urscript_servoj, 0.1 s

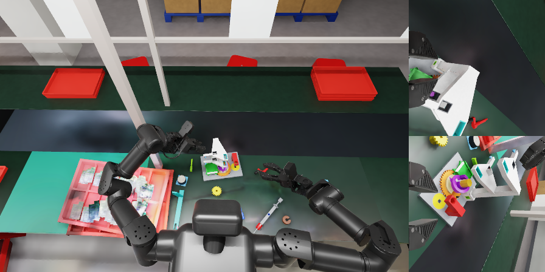R joints -81 -102 107 -125 -64 3 21, 420 -263 183, 55 65 -53, 76 -64 0, 43. L joints -69 44 -45 -104 85 80 5, 516 71 253, 35 -52 -78, -78 -63 7, 30. Camera -89 12 1319, 53 3 -85, 3 -100 -2
servoj([-1.4084, -1.7789, 1.8599, -2.1895, -1.1214, 0.0534, 0.3633]) # right
rq_move(154) # right
servoj([-1.2035, 0.7731, -0.7814, -1.8129, 1.4913, 1.4027, 0.0815]) # left
rq_move(183) # left

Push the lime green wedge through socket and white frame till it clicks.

rq_move(152) # right
servoj([-1.1612, 0.8256, -0.7993, -1.8131, 1.6545, 1.3646, 0.2943]) # left
rq_move(182) # left
